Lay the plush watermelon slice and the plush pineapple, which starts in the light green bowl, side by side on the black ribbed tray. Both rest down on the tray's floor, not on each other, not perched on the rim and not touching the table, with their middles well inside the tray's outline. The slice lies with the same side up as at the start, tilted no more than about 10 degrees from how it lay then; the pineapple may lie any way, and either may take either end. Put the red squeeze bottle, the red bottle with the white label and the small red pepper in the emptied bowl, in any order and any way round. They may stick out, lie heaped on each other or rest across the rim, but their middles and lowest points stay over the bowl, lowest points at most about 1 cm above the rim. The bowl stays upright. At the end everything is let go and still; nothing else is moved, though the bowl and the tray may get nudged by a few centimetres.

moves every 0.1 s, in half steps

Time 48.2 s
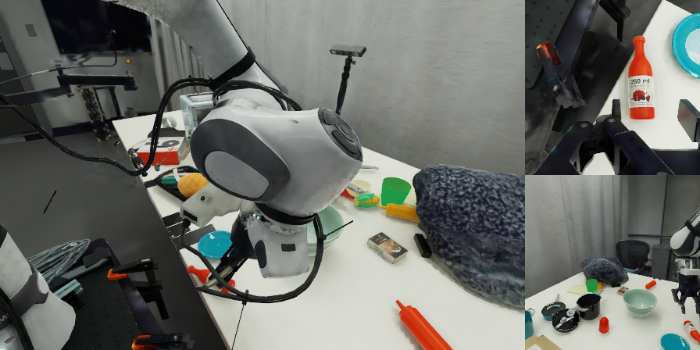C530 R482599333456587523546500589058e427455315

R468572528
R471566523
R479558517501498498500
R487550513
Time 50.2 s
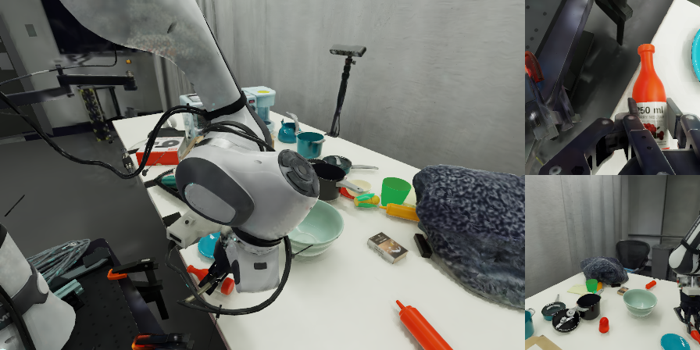C530 R473614338456587523546500589030e434459321

hold
hold
hold
hold
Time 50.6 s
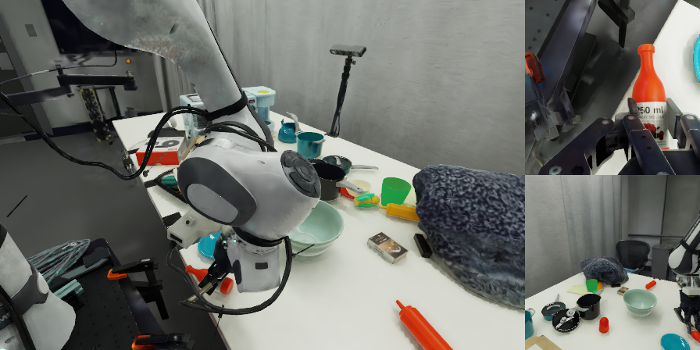C530 R473614338455586522544500590029e434459322

hold
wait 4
R502490500
R502476500
R502448500
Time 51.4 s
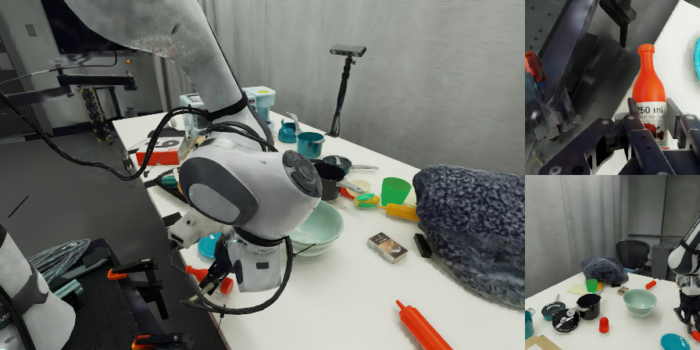C530 R473614338454586521543501590029e434459321

R502422501
R514382509
R525350517503506497490
R537352526503506495490
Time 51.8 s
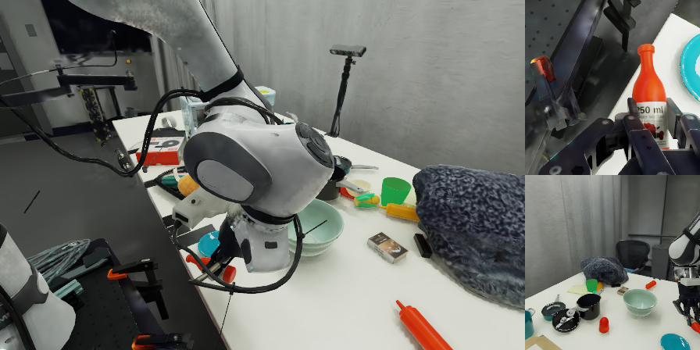C530 R476602338453586519542502591029e428456318

R544364530503506495490
R551394533503506497490
R558418535
R567442539
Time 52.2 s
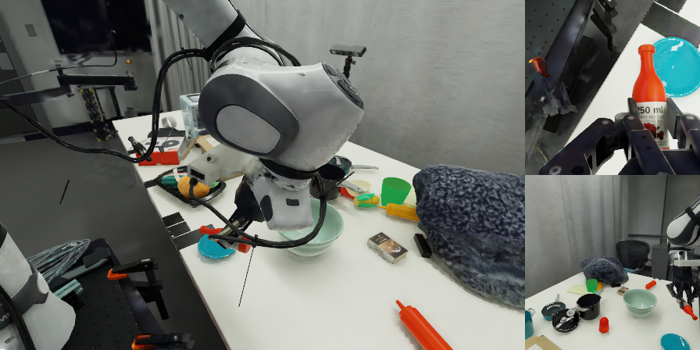C530 R484588343455587522543500590029e423454314

R577456545
R582472550
R587484555
R590492559
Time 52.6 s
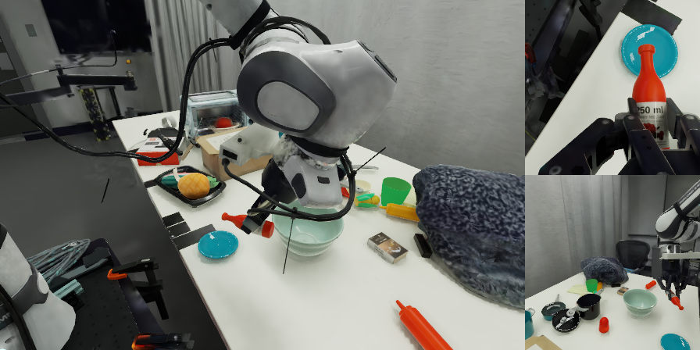C530 R495584348456587520542500591029e428456318

R591494561500506502490
R593492560500506502490
R593490560500506502490
R595490560503506503490
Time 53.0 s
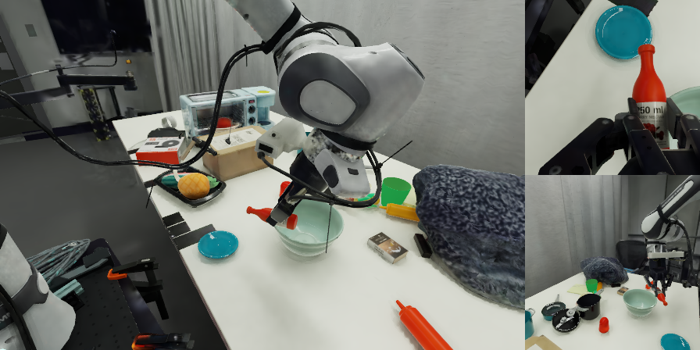C530 R508585355456587520542501591029e438462325

R592490558503506503490
R570490545503506503490
R563494540502506501490
R556494536504506501490
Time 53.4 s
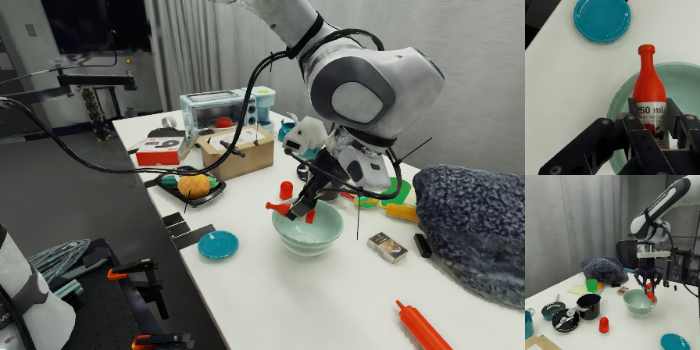C530 R518587360455587519542502591029e445468330

R554492534504506501490
R547488532505506503490
R540490528505508503490
R530492524504508501490
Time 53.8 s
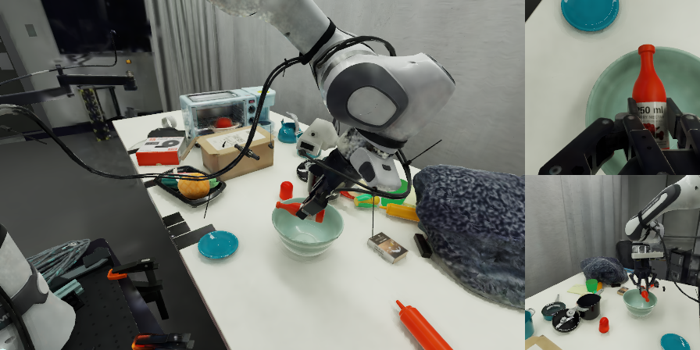C530 R523589363455587519542502591029e450472332

R526494521504508501490
R521492520504506501490
R519492520504506501490
R519490520504506501490
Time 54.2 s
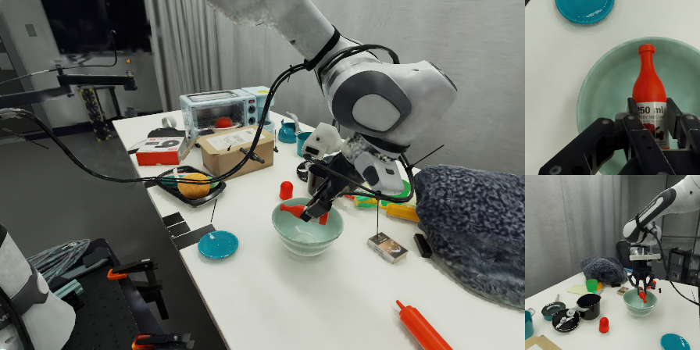C530 R525592364455587519541502591029e452475333

R517488519504508501490
R514484517504508501490
R512480516504508501490
R510476514504508501490
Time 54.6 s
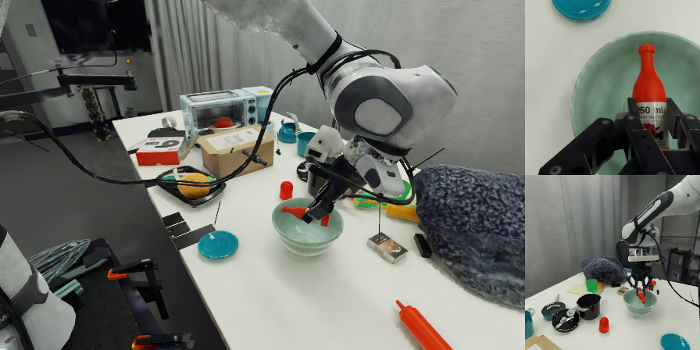C530 R527593365455587518542503591029e454476334

R507474513506508501490
R505474513506508501490
R505476513506506501490
R504478509504506501490
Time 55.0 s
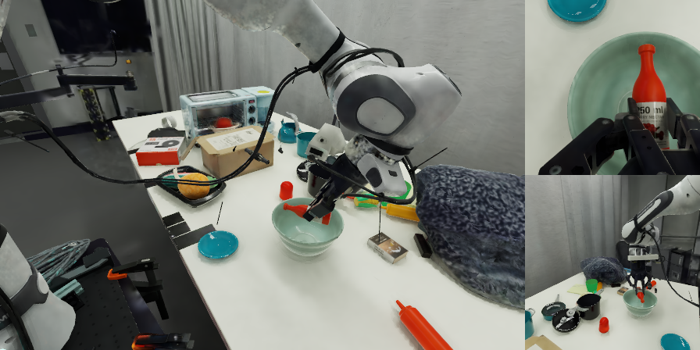C530 R527592366455587521543501590029e454476334

R502482508
R499488504
R496492501
R494494499
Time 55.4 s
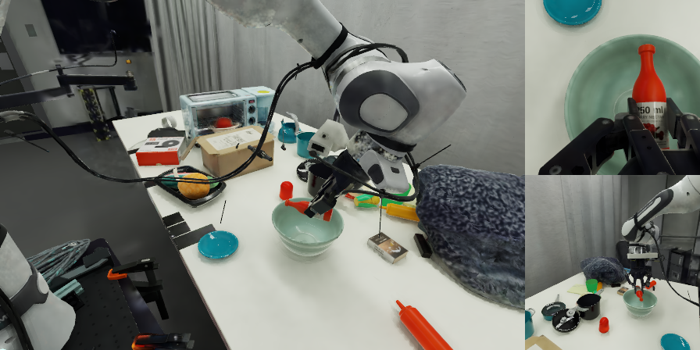C530 R528590366455586522545501590029e454476333

R494496499
R496498499
R495500497
R495502497
R495502497
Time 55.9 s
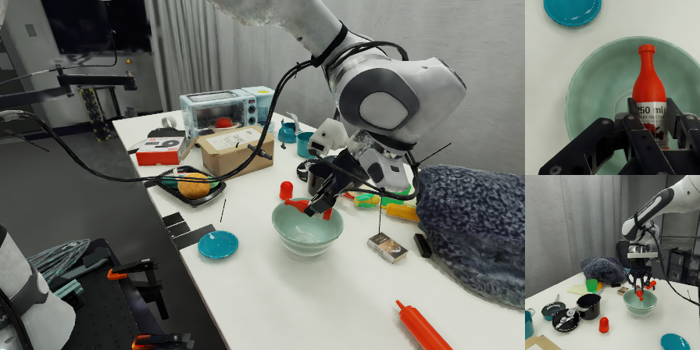C530 R528590367455586522545500589029e454476333

R496502499
hold
hold
hold
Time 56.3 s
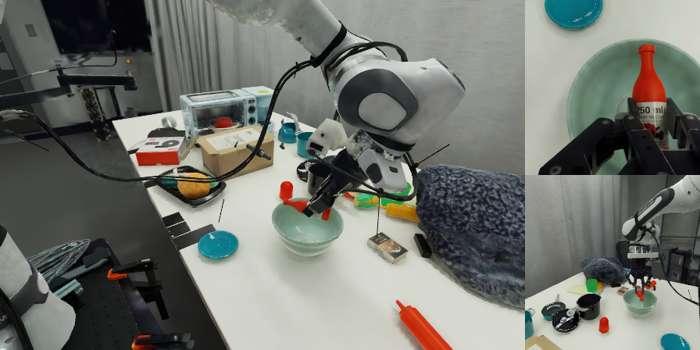C530 R527590366454586522545501589029e453475333

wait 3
R511532502501500496490
R517558504501502496490
R517558504
R517564504
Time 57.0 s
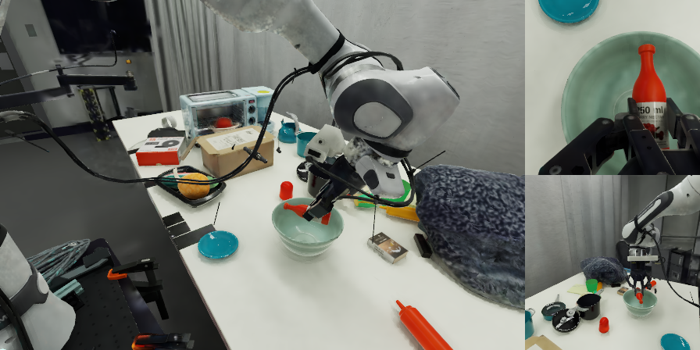C530 R527594367456587523546500589029e454476333

R519566504503500497490
R522566505
R522562505503500495490
R520554506
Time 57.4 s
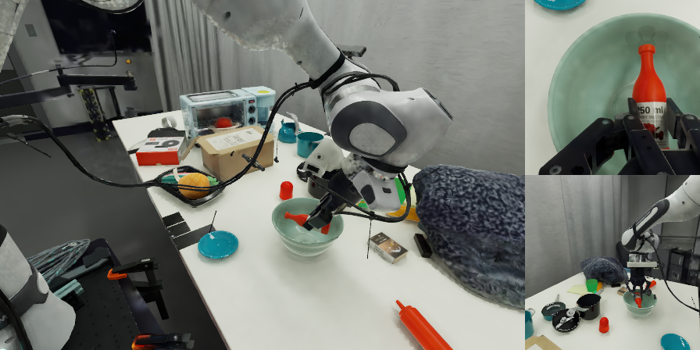C530 R528601367457587523547500588029e457479334

R520544506503500497490
R520538507505500497490
R515528501503498497490
R509522496502494500490
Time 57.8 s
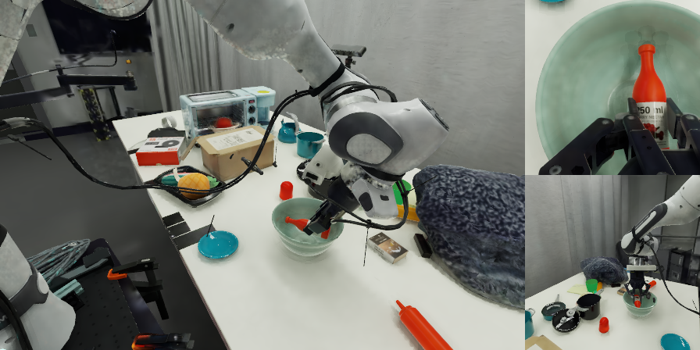C530 R529605367458587524548499588029e458481335

R505518495500494502490
R500516492499492502490
R495514489499492504490
R495514489499492504514
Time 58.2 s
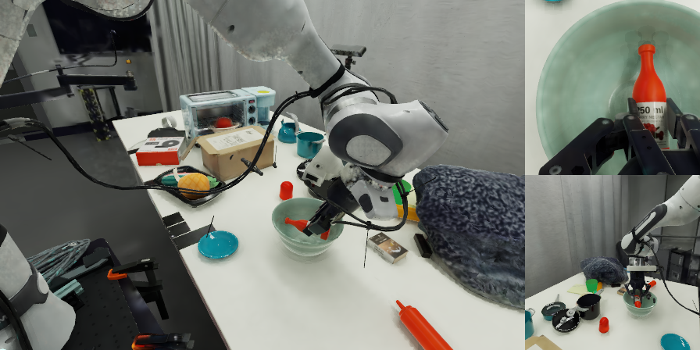C530 R529605367457587524547499588029e458481335

R497512488499492504514
R500512490499492502514
R500512490499492502508
R500512490499492502500
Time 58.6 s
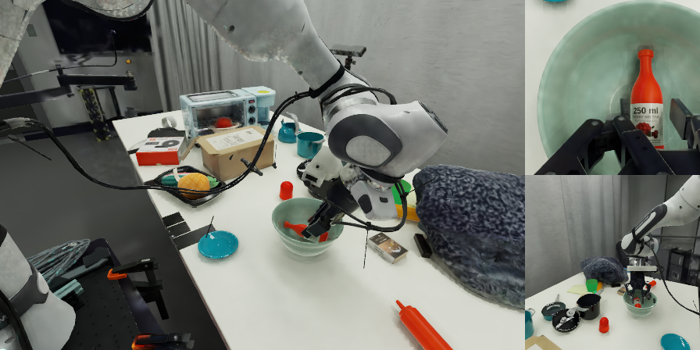C530 R528606367457587524547499588043e458481335

R500512490499492502500
R502510491497494503500
R504508493
R507504496
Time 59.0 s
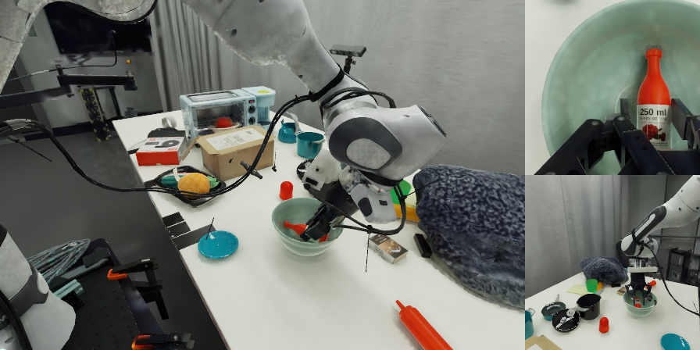C530 R527607366455587522545500590044e459482335

R508500498
R506498501
R504498499
hold
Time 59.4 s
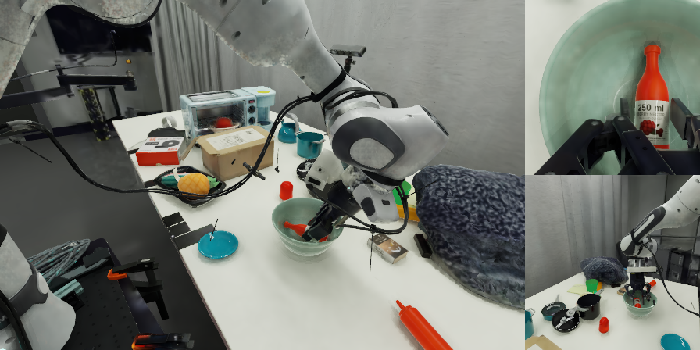C530 R528607366455587522544501590044e459483336

hold
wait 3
R504488499
R509478496
R522454491
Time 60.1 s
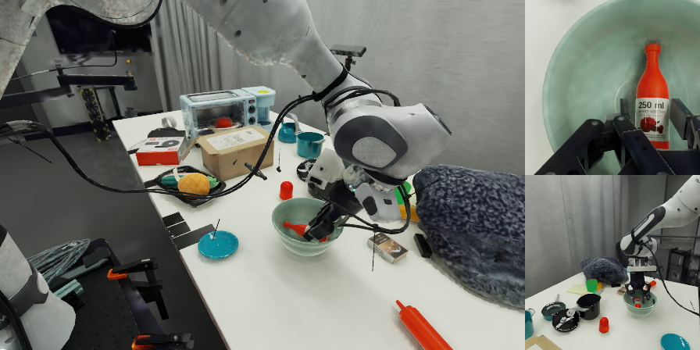C530 R529606365455587521544501590044e459483335

R532436486
R547408474497506497500
R560390465493512496500
R559394455488520493507
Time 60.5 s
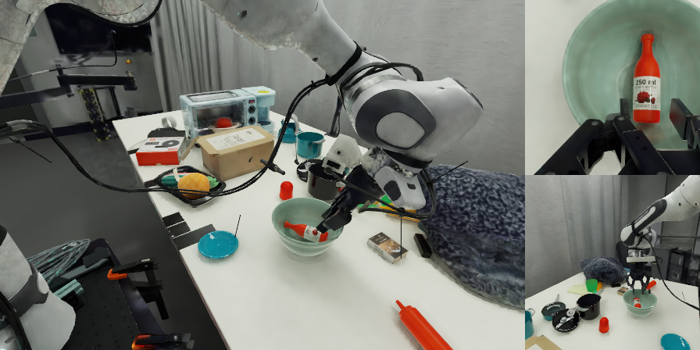C530 R535597362456587520544502590044e459482334

R556406452483526490507
R550430445481530488505
R546448442481530488500
R544462436481530488507
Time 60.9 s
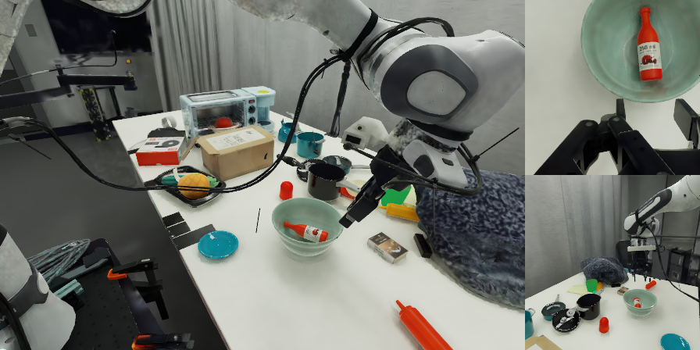C530 R545584351464592516556508582052e458479331

R545472432483532488507
R549480429482532486505
R552486426484532483500
R552490426483532481500
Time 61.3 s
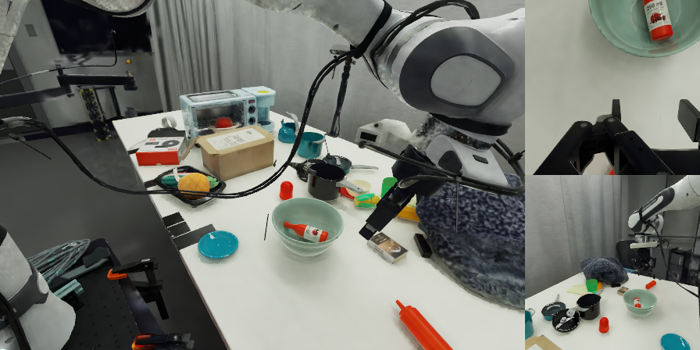C530 R552582339471595512568512572058e458479329

R552492424485532481500
R550496424485534481500
R550500424487534480500
R547508423487534480500
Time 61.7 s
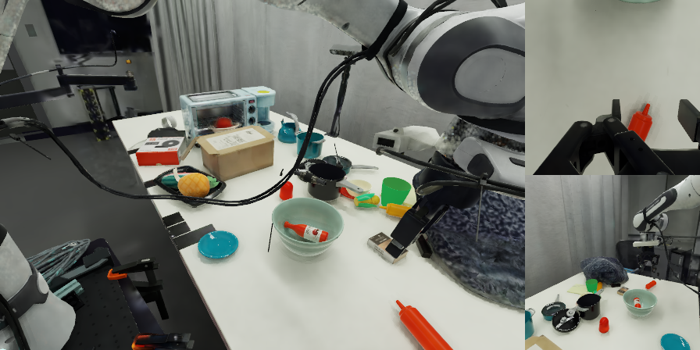C530 R560580327480598508579511560058e459479328

R547516423487534480500
R546528425487534480500
R543536430487532480500
R531532451492524485500
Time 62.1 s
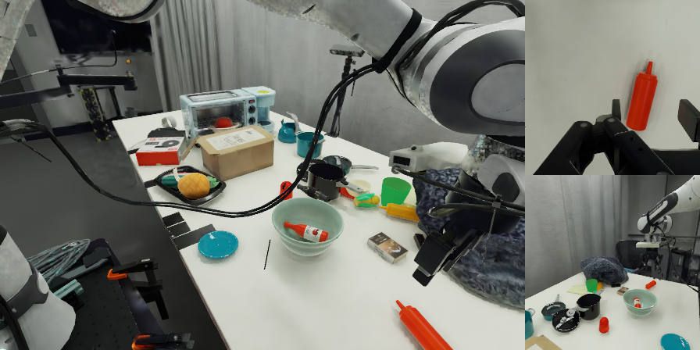C530 R566583315489599504588508547058e460480326

R524538463492522485500
R522540472495520487500
R519542477497520486500
R516538482497518488500
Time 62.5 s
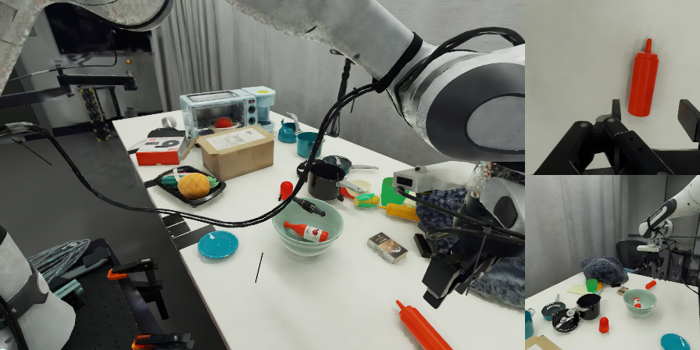C530 R569588310494600500591506540058e461481327

R512536489499516488500
R509530496502512489500
R506526501502512491500
R505524505504510491500
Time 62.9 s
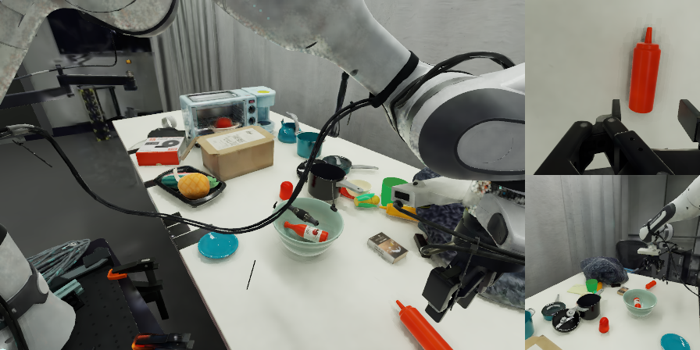C530 R570592307496600498593505537058e462483327

R506524507504510491500
R504524507504510491500
R504522509504510493500
R502516510504508493500
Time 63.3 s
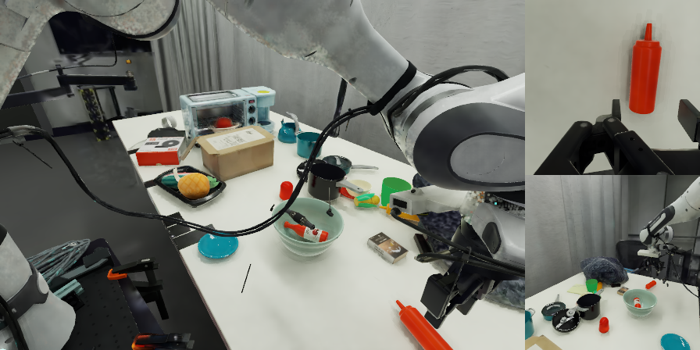C530 R570595307497600497594504535058e463484327

R503510512504506493500
R503506512504506493500
R503506514507506494500
R503506512507506494500
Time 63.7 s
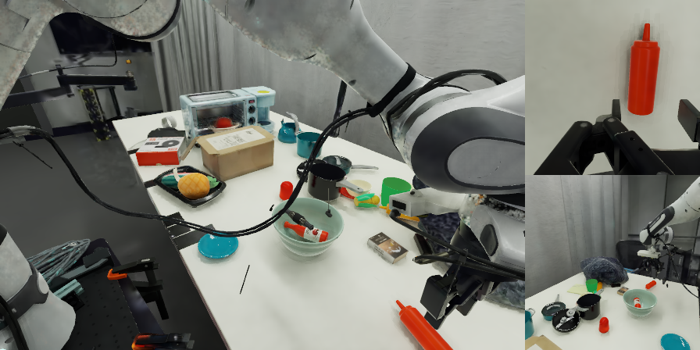C530 R571596307498600498594503534058e463484327

R500504510505504495500
R498502509
R498500507
R496496507
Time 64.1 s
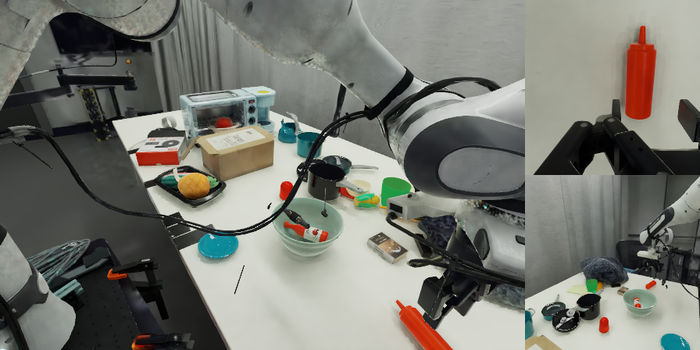C530 R571597308500600499594501533058e463484328

R497492503
R496492501
R496492501
R498496500
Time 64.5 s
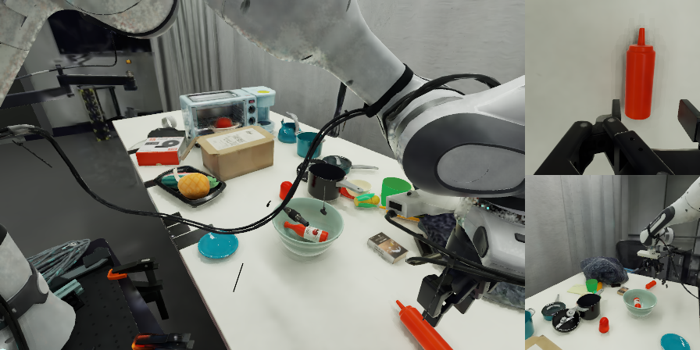C530 R571596308500600500595500532058e462483327

hold
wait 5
R506528501500502498500
R509558502501504498500
R511580502
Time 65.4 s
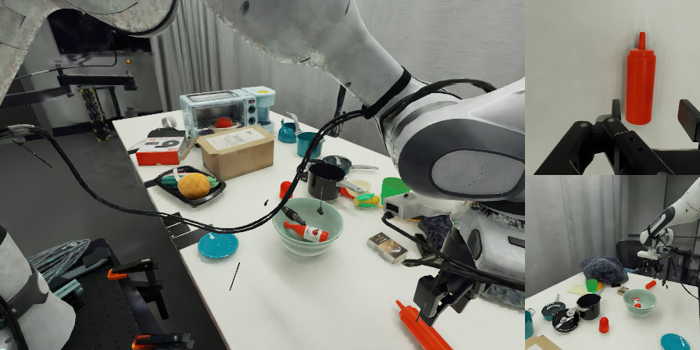C530 R571599309501600501595499532058e463484327

R512588499
R514582497
R518570498499502496500
R520554497
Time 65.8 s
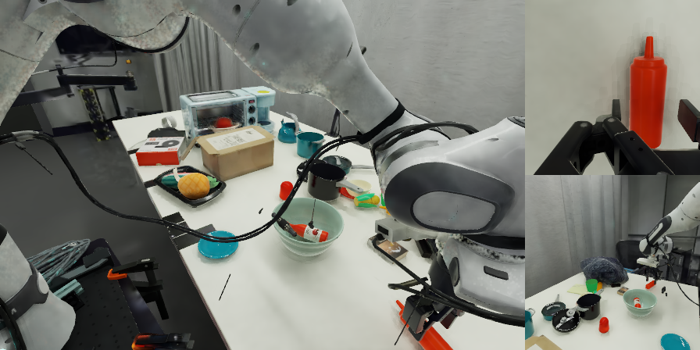C530 R570610309501600501595499530058e466488328

R522542499
R522534497501500494500
R524528498
R516524496500498498500
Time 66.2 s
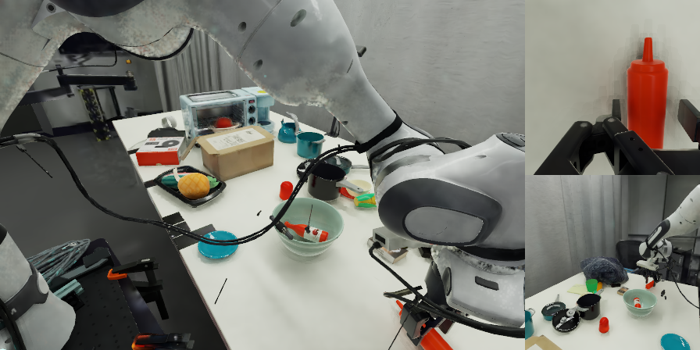C530 R571613310502600501596497529058e467490328

R507520494499496502500
R507516494
R502516493497494505500
R499516494497492505500
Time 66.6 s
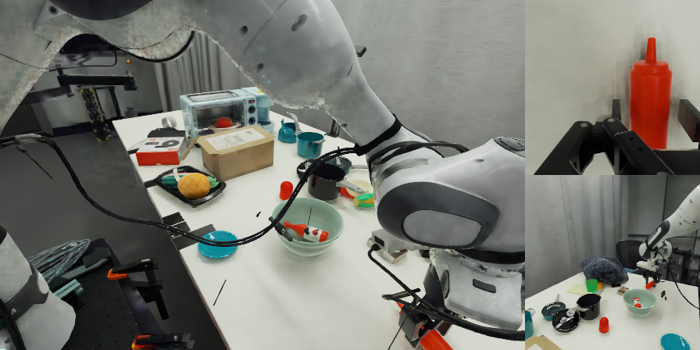C530 R571615309502600501596498529058e467491328

R499514494497492505460
R501512494497494505460
R501510494497494505460
R501510494497494505460
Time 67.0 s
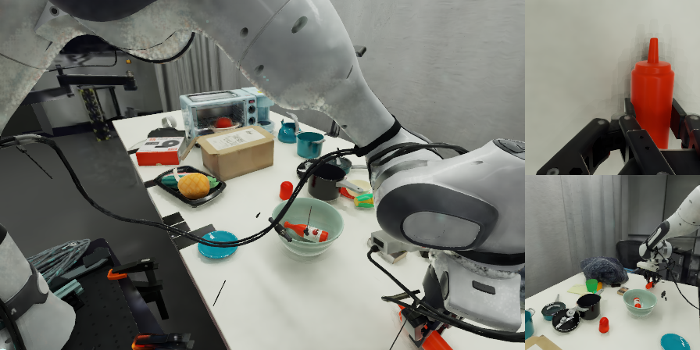C530 R570615309502600501595498530031e467491328

R501510494497494505465
R501510494497494505474
R502510493497496505474
R502510493497498503474
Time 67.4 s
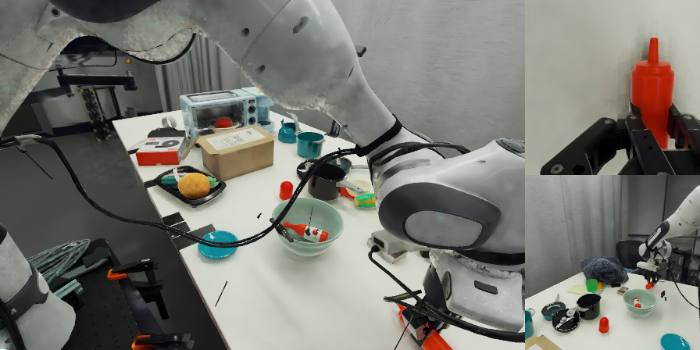C530 R570615309500600501595499531026e468491328

R502510493
R502510493
R501508494
R501508494
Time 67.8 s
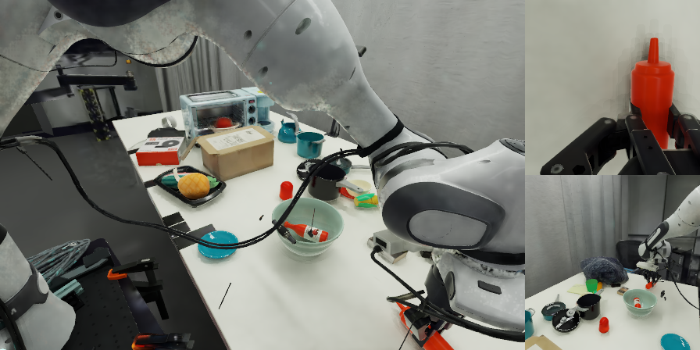C530 R571615309500600500595500532026e468492328

R499508496
R499508496
R499508496
R499508496
R499508496
R499508496
R497508497
R497508497
R497508497
R497508497
R497508497
R497508497
R497508497
R497496497
R497482497
R497456497
R496430499
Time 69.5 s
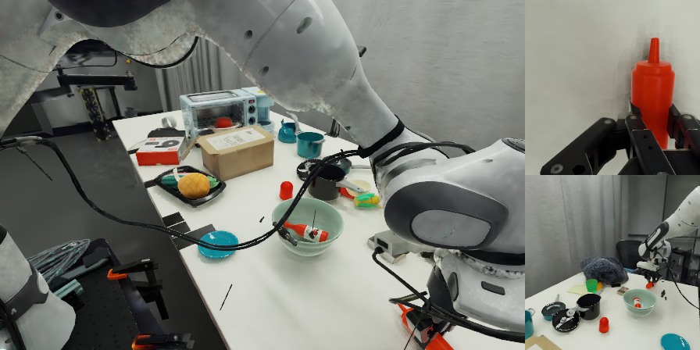C530 R571614308499600499595501533026e468491328

R489388513500498500490
R480354527502496500490
R457342553504496499490
R456376550506500499490
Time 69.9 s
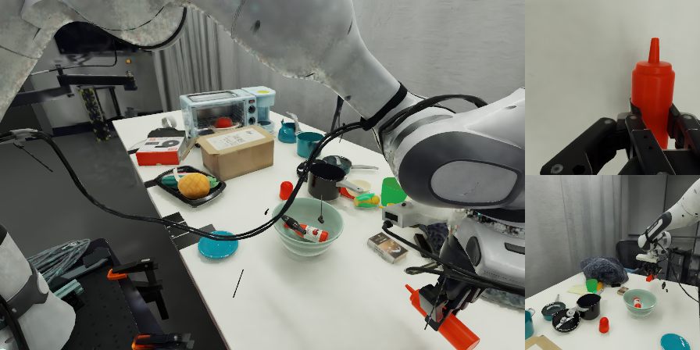C530 R571599310499600497593502537026e463485329

R433390563506500499490
R419420565506500499490
R410434571504500501490
R406450578506500499490
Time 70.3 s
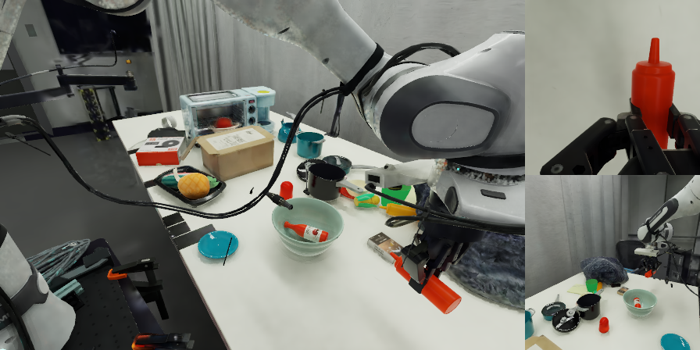C530 R564589318499600497592502539026e455477331

R404460581506500499490
R406468578505500497490
R407474576505500495490
R409476575505498495490
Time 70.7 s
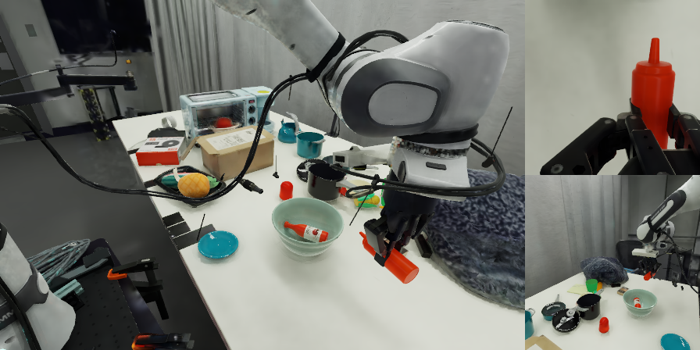C530 R554588329497600497591504542026e448470332

R410478577507498494490
R411478577507498494490
R411476577507500494490
R411478577507500494490
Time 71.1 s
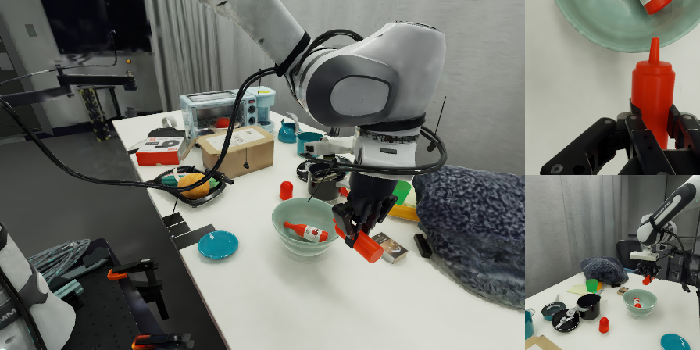C530 R544588340497600496589505545026e441466333

R412478579508500492490
R412482579508498492490
R414484578509498494490
R430482560509500494490
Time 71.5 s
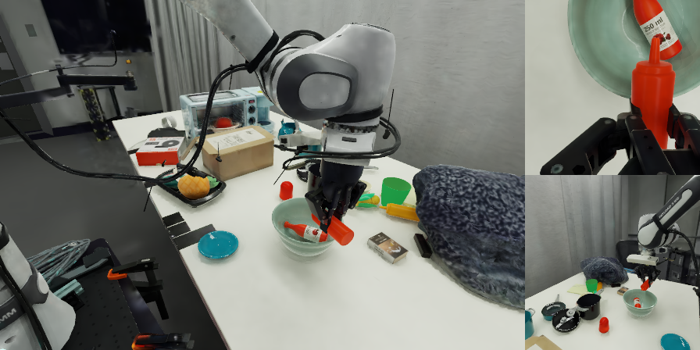C530 R535588349497600496588504547026e435462332

R438486552509500494490
R445488546509502494490
R447490544507502494490
R451490543507502494490
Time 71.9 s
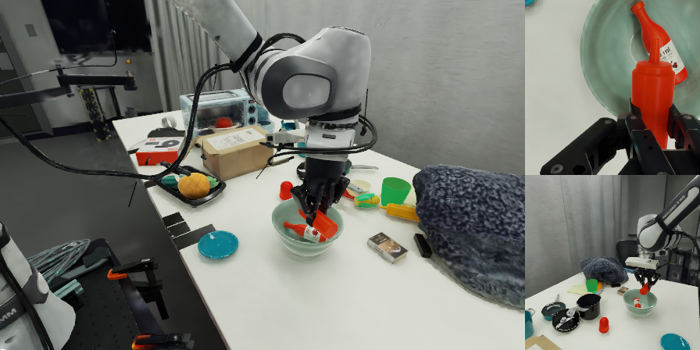C530 R529589355497600496588504548026e432461332

R457492537507502494490
R464494531509502494490
R469496526509502494490
R473496523509502494490
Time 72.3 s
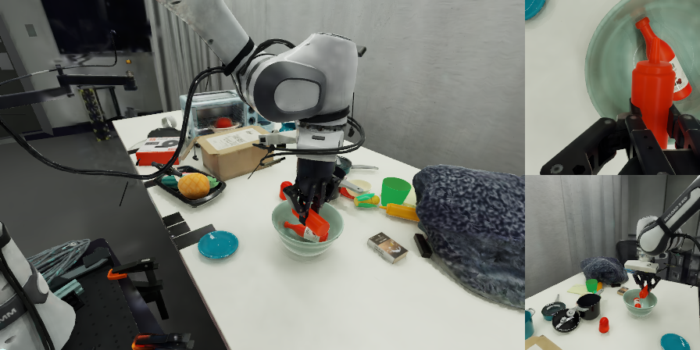C530 R526591358498600496587504549026e432460332

R473496523509504496490
R473496525509504496490
R475494525509504496490
R479492524509504496490
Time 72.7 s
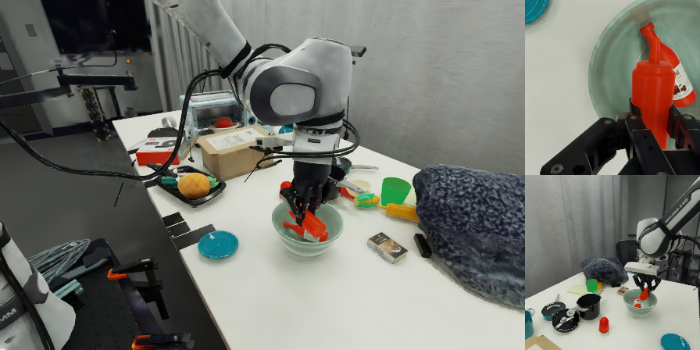C530 R524593359498600496587504550026e431460332

R480488521509506494490
R484486520509506494490
R484486518509506496490
R484486518507504496490
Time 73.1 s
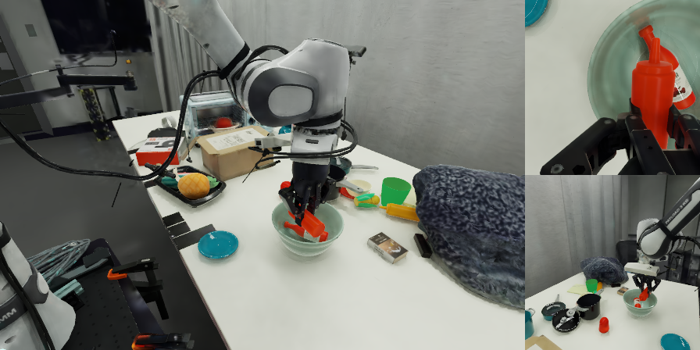C530 R524593359499600496587503549026e431460332

R483486516507504496490
R484486512508504498490
R489490507
R494494501
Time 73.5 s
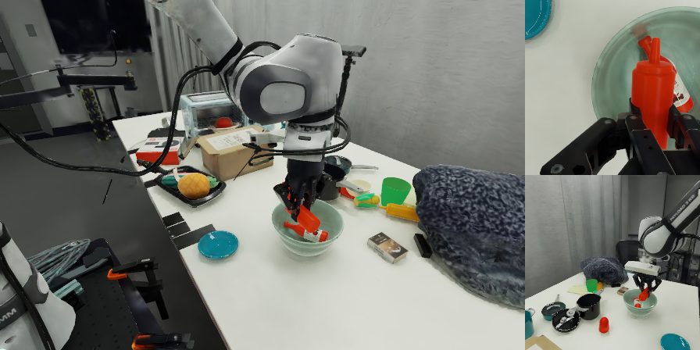C530 R522591361500600500588500548026e429459330

hold
R504504499
R506504499
R506504499
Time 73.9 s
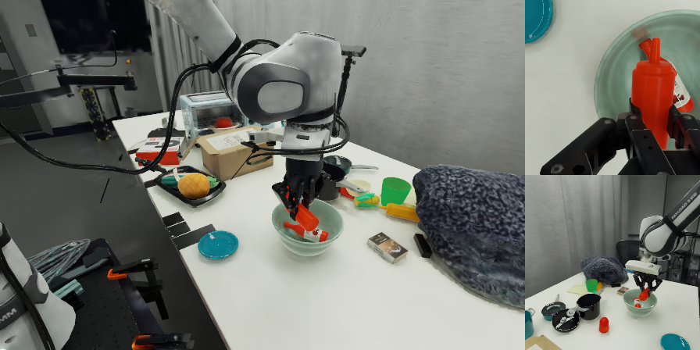C530 R521590361500600501588500547026e429458329

R506504499
R506504499
R506504499
R506504499
R506504499
R506504501
R506502501
R507502502
